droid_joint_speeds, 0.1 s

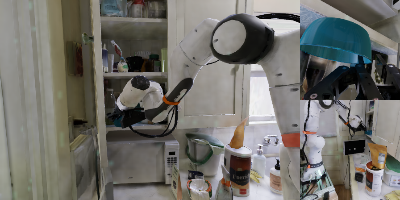R joints 30 12 -22 -111 -76 176 71, 734 177 405, 84 1 -55, -13 98 -18, 25. Camera -64 460 576, 84 -54 -8, -54 -84 -1

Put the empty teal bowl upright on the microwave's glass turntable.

[0.00, -0.01, 0.01, 0.00, 0.01, 0.00, -0.01, 0.71]
